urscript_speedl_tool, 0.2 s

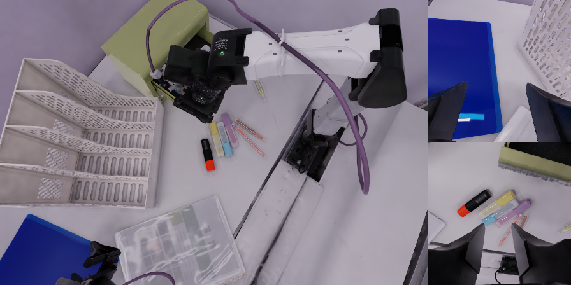R -29 586 236, -31 95 6, 38 7 92, 40. L -336 641 -142, -84 19 50, 49 -12 87, 87. Camera 736, -1 97 25, 100 1 0

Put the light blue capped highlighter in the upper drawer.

speedl(in_tool([-0.193, -0.072, 0.060, -0.35, -0.17, 0.87]), a=5) # right
rq_move(138) # right
speedl(in_tool([0.000, 0.000, 0.000, 0.00, 0.00, 0.00]), a=5) # left
rq_move(0) # left
